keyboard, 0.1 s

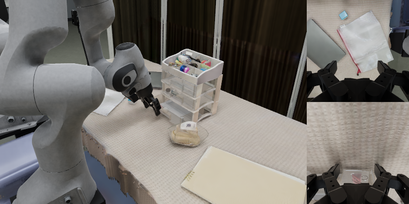R -6 553 892, 29 93 21, -59 0 80, 72. L -273 253 1062, 3 100 2, -79 4 -62, 85. Camera 573, 0 50 87, 100 0 0

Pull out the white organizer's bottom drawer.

R> a9 r13 s5 k1 j1 z13
